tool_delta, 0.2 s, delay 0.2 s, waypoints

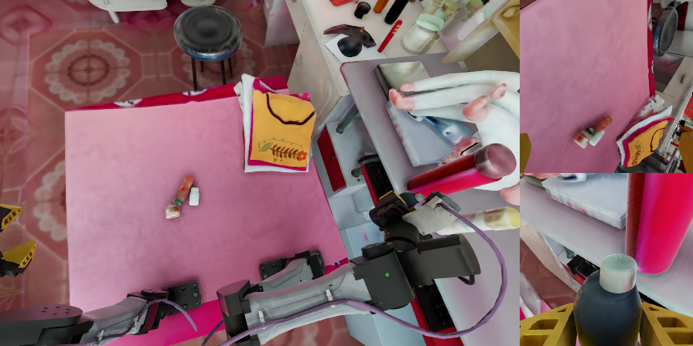R 372 483 105, 50 45 73, 79 9 -60, 35. L -449 572 49, 22 65 73, 11 -75 65, 93. Camera 776, 10 94 32, 99 -11 0

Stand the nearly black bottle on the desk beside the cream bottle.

R543522461501526489465 L500500500501499501500
